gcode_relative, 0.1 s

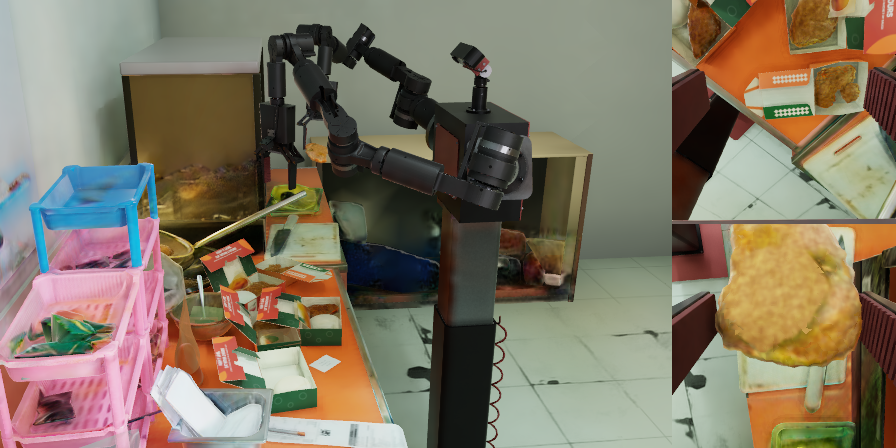R 353 -329 343, 11 19 -98, 99 -9 9, 76. L 483 58 341, 0 -1 -100, 70 -72 1, 85. Camera 508 1778 859, -10 -93 -34, -99 10 0

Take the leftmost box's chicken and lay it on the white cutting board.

T1 G91 G1 X-7.2 Y-2.9 Z2.9 A0.9 B0.4 C0.8 S71.9
T2 G91 G1 X0.0 Y0.0 Z0.0 A0.0 B0.0 C0.0 S85.6
